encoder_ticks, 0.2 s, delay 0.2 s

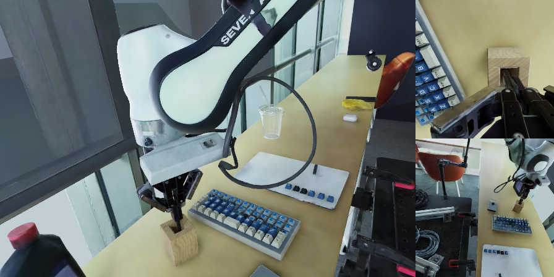R joints 19 50 5 -82 -5 132 49, 661 281 109, -1 0 -100, 40 92 -1, 8. Camera 352 557 450, 56 -72 -41, -81 -57 -9
2266,2617,2105,1111,1988,3548,2611,8

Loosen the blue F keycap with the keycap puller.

2268,2616,2102,1106,1985,3560,2615,0
